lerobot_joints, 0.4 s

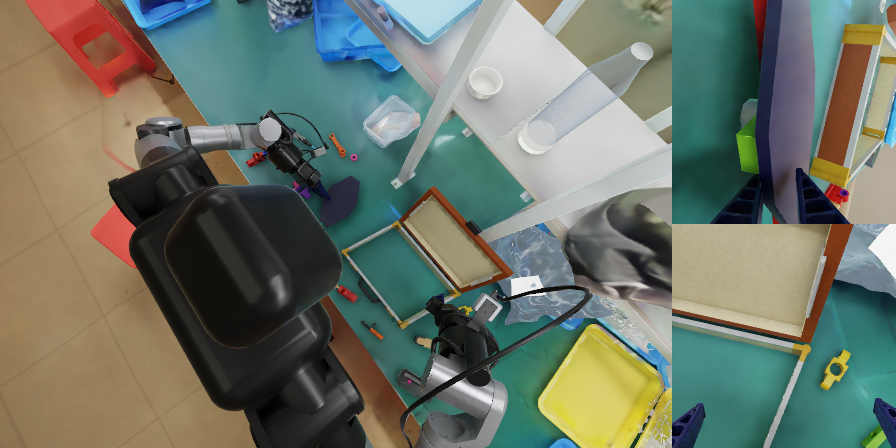R joints 2 -59 -18 -140 -61 83 -73, 349 -309 243, 57 16 -81, 30 -96 1, 103. L joints 1 51 -19 -91 112 52 95, 279 171 52, 27 -79 -55, 18 -52 83, 21. Camera 118 -109 1044, 13 19 -97, 81 -58 0
{"right_j1.pos": 2.2, "right_j2.pos": -59.2, "right_j3.pos": -18.2, "right_j4.pos": -139.7, "right_j5.pos": -61.3, "right_j6.pos": 83.1, "right_j7.pos": -72.8, "right_grip.pos": 100, "left_j1.pos": 1.1, "left_j2.pos": 51.0, "left_j3.pos": -19.3, "left_j4.pos": -91.3, "left_j5.pos": 111.6, "left_j6.pos": 51.9, "left_j7.pos": 95.2, "left_grip.pos": 21}

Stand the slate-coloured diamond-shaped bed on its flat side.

{"right_j1.pos": 2.2, "right_j2.pos": -59.2, "right_j3.pos": -18.2, "right_j4.pos": -139.7, "right_j5.pos": -61.3, "right_j6.pos": 83.1, "right_j7.pos": -72.8, "right_grip.pos": 100, "left_j1.pos": 1.1, "left_j2.pos": 47.8, "left_j3.pos": -17.7, "left_j4.pos": -88.1, "left_j5.pos": 115.4, "left_j6.pos": 54.7, "left_j7.pos": 100.2, "left_grip.pos": 0}
